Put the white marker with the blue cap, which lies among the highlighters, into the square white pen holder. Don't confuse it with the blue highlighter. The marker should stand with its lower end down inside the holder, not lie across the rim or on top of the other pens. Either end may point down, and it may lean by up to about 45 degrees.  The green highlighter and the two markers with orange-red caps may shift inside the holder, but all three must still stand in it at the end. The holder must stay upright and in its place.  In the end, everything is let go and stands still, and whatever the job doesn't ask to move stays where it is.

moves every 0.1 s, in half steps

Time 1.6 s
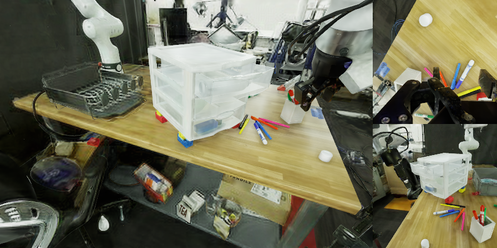C533 R586554358528590534408535483050e629424263

R483576534531506510500
R482578530527506513500
R479578529524506516500
R478576531524508516500
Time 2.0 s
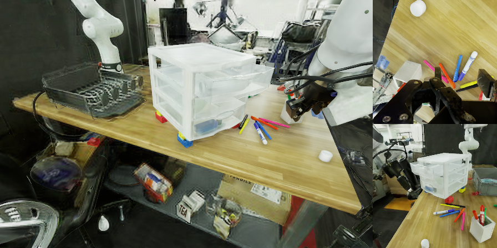C533 R586565362526584547407534490048e625424275

R471574537524508519500
R468576543525508521500
R470582551525508523500
R469588555526508527500
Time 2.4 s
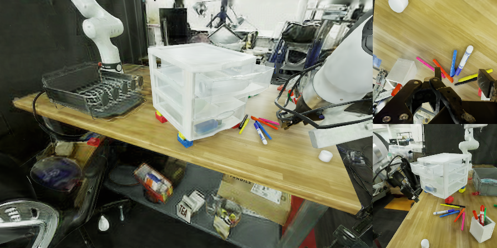C533 R583575366519579558404526496048e623427290

R473570546519508523500
R475570546513508524500
R477562546509506523500
R479556547509504523500
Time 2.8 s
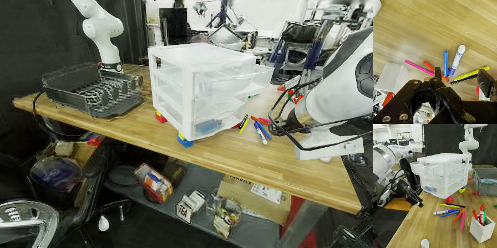C533 R580585371512576563401515500048e623433305

R485552544506504519500
R488546539506504517500
R490534531505502513500
R492526528504502511500
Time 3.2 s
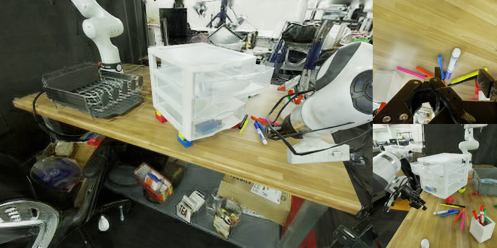C533 R578591374507576565400508501048e623438313

R493520526502500510500
R493518528502500510500
R495516527502500510500
R495518526500500510500
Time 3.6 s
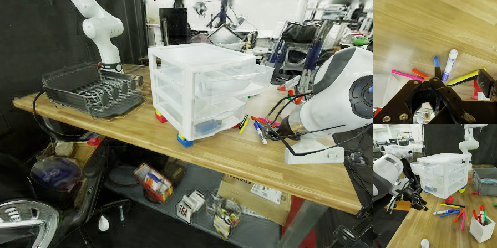C533 R577593376503576565400504501048e623440316

R495518526500500508500
R496514521499502506500e520518529
R497510517e517514523
R497506513
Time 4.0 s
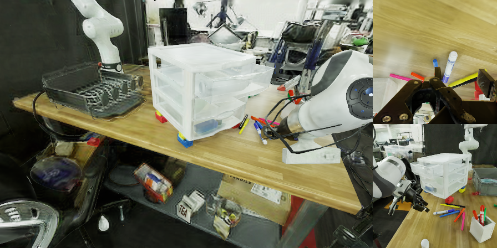C533 R577595378502576565400501502048e625442319

R496502511
R496498511
R496498511
R498498511
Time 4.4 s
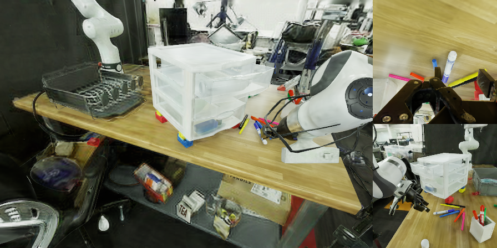C533 R577595379502576565400500502048e625442319

R499500506
hold
hold
hold
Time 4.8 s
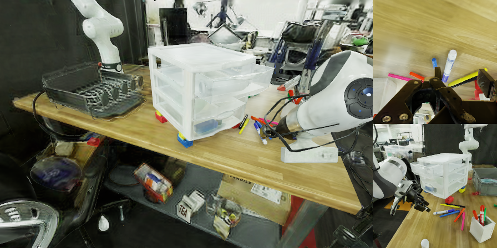C533 R577595379501576565400500502048e626443320

hold
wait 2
R502518520500500500490
R505532536500502500490
R507544545500502500492
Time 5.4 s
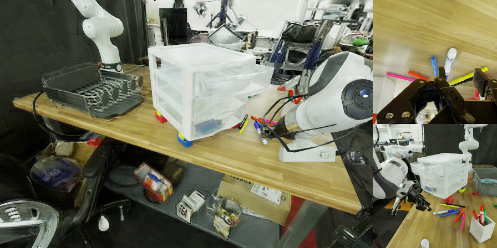C533 R577596382501575566400500502038e626444322

R508542537
R506544531
R503540526e519540541
R503534524e520538539
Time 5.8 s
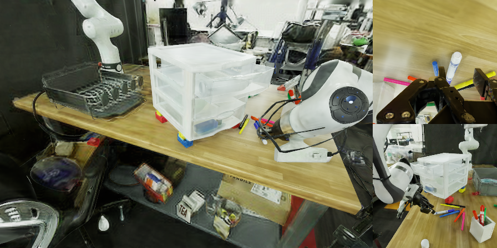C533 R578601386502575566400499503038e627449327

R502532522
R502526518
R499522515
R497520513
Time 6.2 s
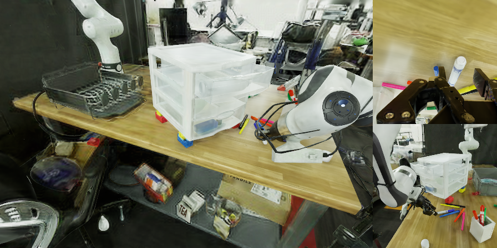C533 R578605389502575566400499503038e630453331

R499518513
R500518512e514524520
R502516510e515518515
R503512505
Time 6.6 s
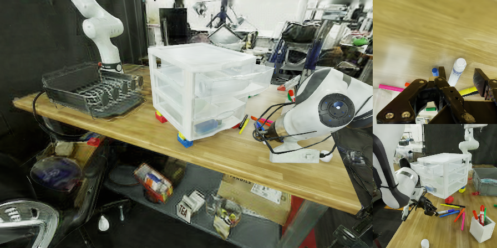C533 R578607391502575566400499503038e631455333

R502508502
R500504500
hold
hold
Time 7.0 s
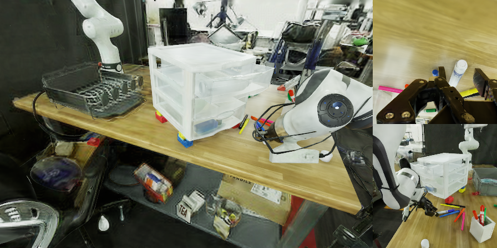C533 R578607391502575566400499503038e631456334

hold
hold
hold
R502504500
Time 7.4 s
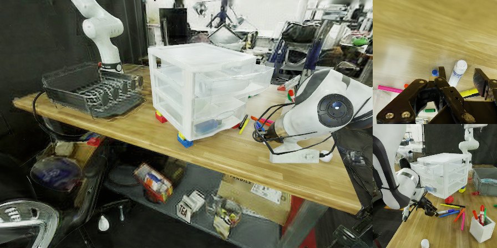C533 R578607391502575566400500502038e631456334

R502504500
R500504500500502500462
R500502500500502500462
R500500500500502500466
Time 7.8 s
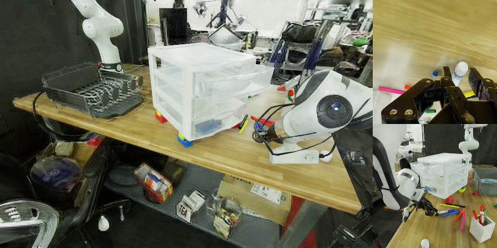C533 R578608391502576566400500503021e632457334

R500500500500500500475
R500498500500500500485
R500498500500500500487
R500498500500500500487
R500498500500500500487
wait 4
R502470491
R503442483
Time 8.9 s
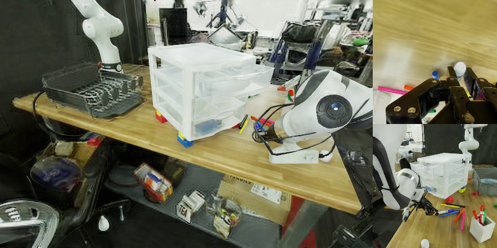C533 R577607391502575566400500503014e632455333

R516396476498496492490
R530360469498490482490
R545348472498482470490
R554352477498476460490
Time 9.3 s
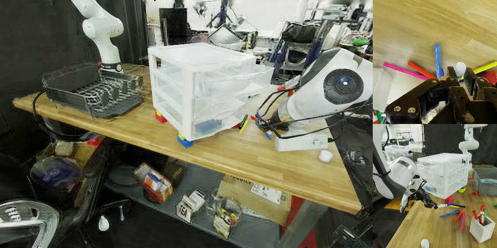C533 R578593390505577564400508497014e631445324

R555372480497474454490
R554392483494474452490
R548410484492474451490
R544420487490474451490
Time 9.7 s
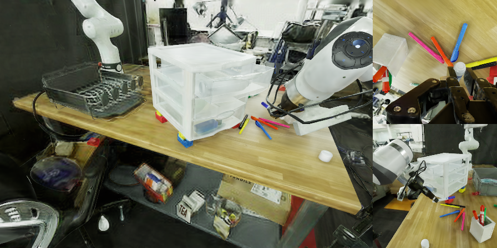C533 R585578390515576563406531484014e630435310

R541426492488474451490
R540428494486476452490
R538430498484476452490
R539430500484478452490
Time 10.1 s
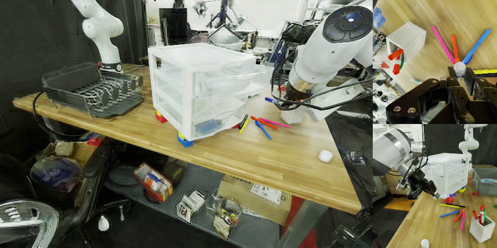C533 R589570391526577558419550469014e629431302

R542428506484478450490
R545428509482480451490
R544426513480482451490
R543426520478482451490
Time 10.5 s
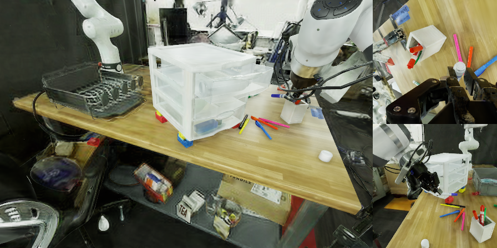C533 R596561393538576553437563455014e628428296

R542428524476482452490
R541430528474484454490
R541432530471486457490
R542434534467486458490
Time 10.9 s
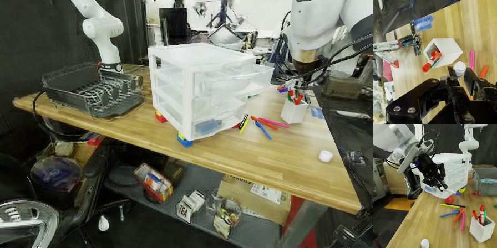C533 R603552397551572546457568441014e627428295

R541436539463486461490
R541442543462488463490
R540450547459488468490
R541460551455488470490
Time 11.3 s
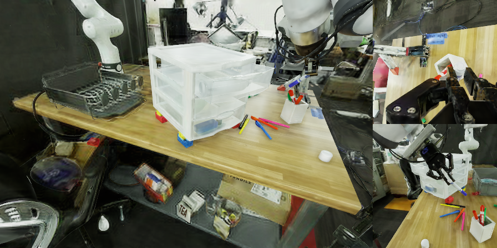C533 R610542403562569538476562426014e628429297

R543468559452490473490
R545472562450490476490
R542480567449490480490
R541484569448488484490
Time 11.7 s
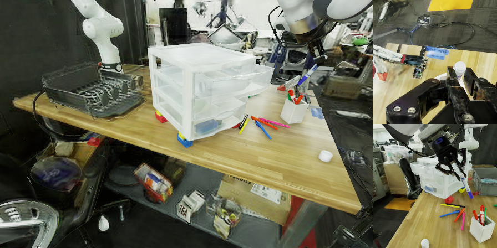C533 R617536411569567526490545411014e629432305

R540492575447488489490
R541496579445488493490
R540510586448488496490
R539524590453488498490
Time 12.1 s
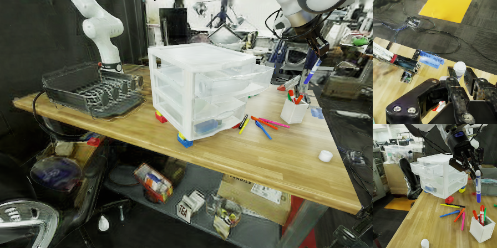C533 R624535421572568515501521402014e631439316

R530530577461492500490
R520546569470496502490
R514554558478498502490e489566568
R509552551484498501490e485560556
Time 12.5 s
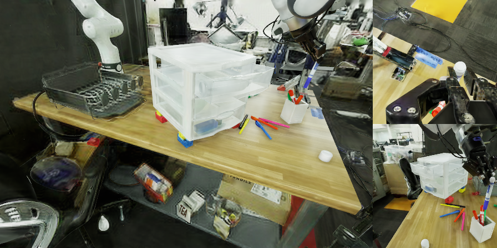C533 R629541430570571507505505400014e633447326

R507546543489498498490
R499536537492500500490
R496526529
R497518523
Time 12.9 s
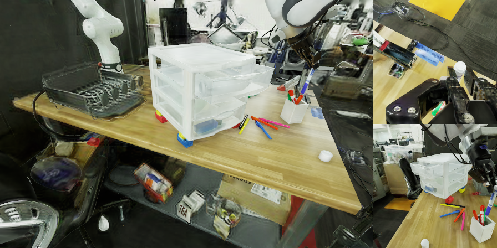C533 R630548434570572504506500400014e632452331

R497516517
R499514515
R499514513
R499514513
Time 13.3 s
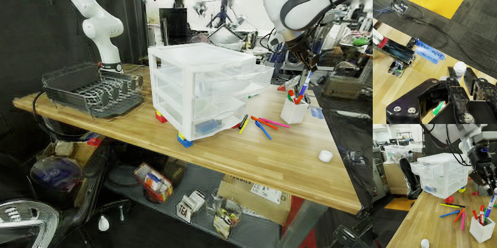C533 R630551434569572503506499400014e632455332

R499514513
R499508515
R499504515
R499498515503500495490
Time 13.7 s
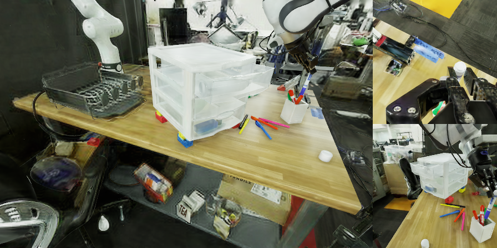C533 R629553434569572503506498400014e632456333

R501496514505500495490
R501496514505500495490
R501496514505500495490
R500496512
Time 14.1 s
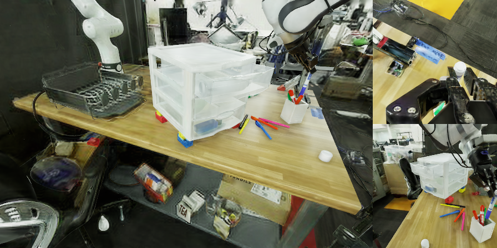C533 R630552435570571503506499400014e631456333

R498498509
R499500504
hold
hold
